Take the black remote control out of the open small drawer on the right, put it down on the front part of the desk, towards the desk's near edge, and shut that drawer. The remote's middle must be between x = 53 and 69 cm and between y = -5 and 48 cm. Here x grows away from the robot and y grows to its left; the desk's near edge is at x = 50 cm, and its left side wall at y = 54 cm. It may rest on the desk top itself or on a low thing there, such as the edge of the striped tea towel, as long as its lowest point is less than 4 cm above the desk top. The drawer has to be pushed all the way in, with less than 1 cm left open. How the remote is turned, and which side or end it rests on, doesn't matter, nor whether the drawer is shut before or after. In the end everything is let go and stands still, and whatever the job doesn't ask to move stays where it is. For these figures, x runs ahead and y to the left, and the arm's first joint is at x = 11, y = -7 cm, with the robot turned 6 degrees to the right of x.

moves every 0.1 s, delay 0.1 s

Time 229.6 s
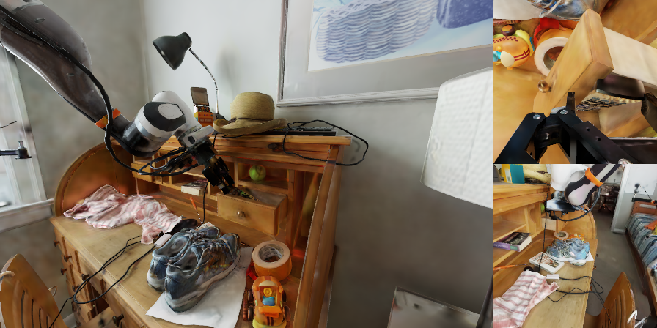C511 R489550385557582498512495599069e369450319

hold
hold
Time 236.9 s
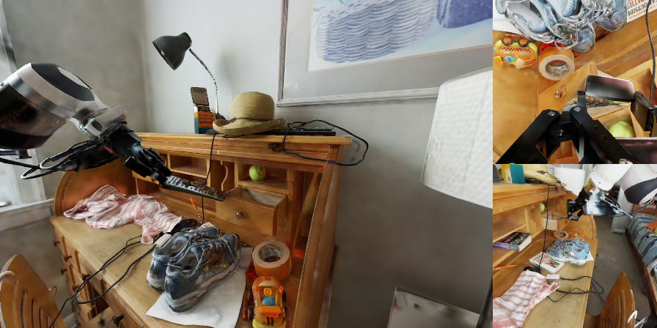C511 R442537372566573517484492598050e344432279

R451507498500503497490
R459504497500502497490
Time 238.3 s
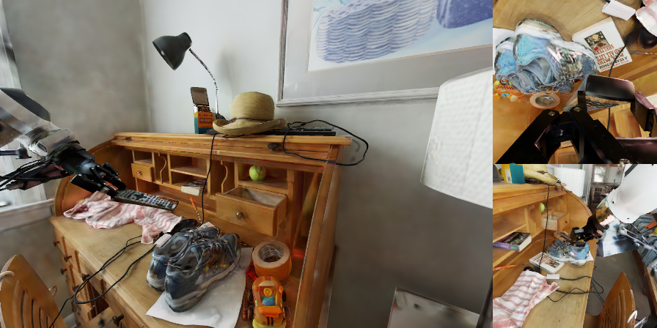C511 R402550378566573517482494598050e338431277

R470511507500502494490
R469513508500501493490
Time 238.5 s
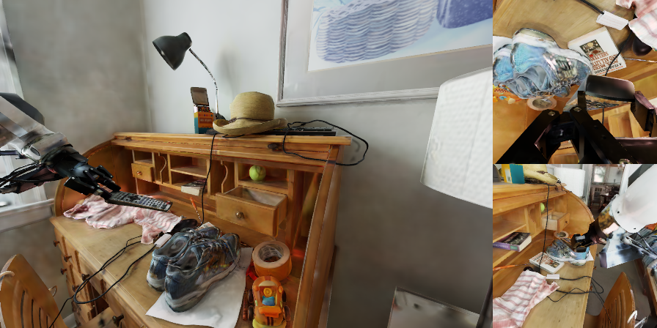C511 R396552380567572518480494598050e338431279

R465515510500501493490
R472512509500501493490
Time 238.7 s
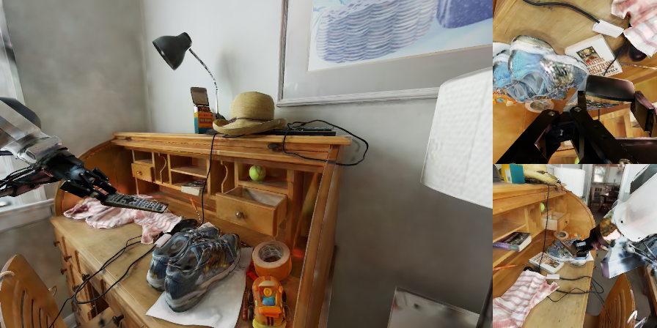C511 R390555381568571518479495598050e337431282

R472513512500501493490
R472513515501501492490
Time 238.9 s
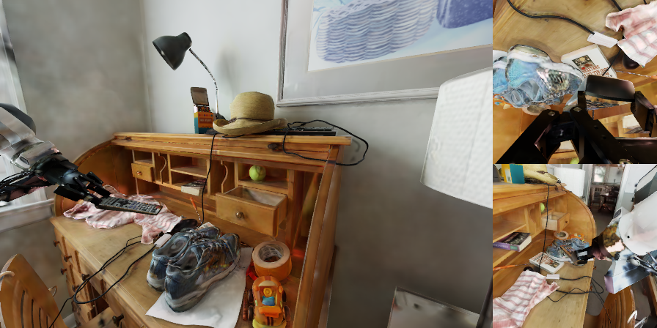C511 R385558382568571519478496597050e337431285

R469515519501501492490
R474511517501501492490
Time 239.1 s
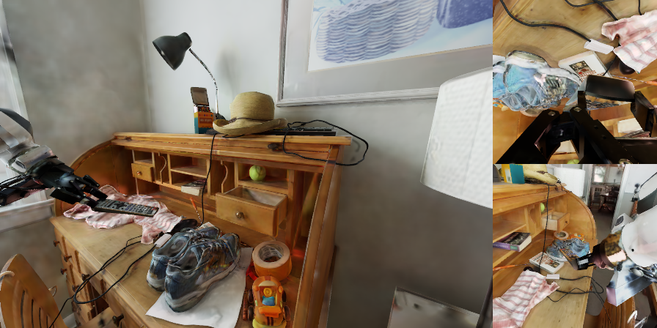C511 R379561384569570519477497597050e336432289

R474513519501501492490
R474515520501501491490
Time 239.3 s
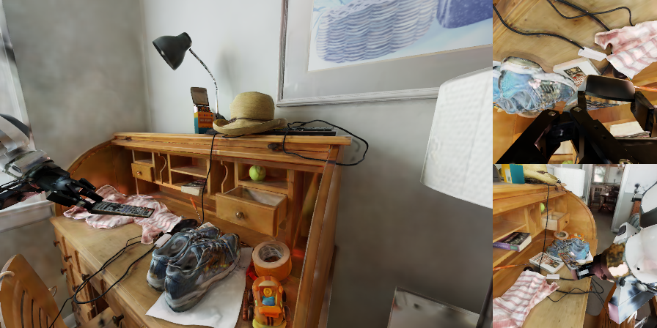C511 R375563385570569520476497597050e336432293

R470518522501500491490
R475514519501500491490
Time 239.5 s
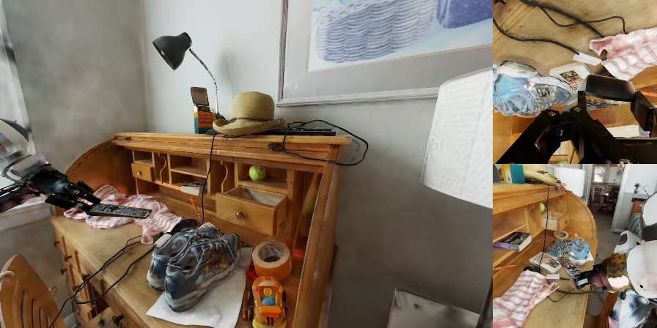C511 R371566387571568520475498597050e335433297

R474516521501500491490
R473516522501500491490
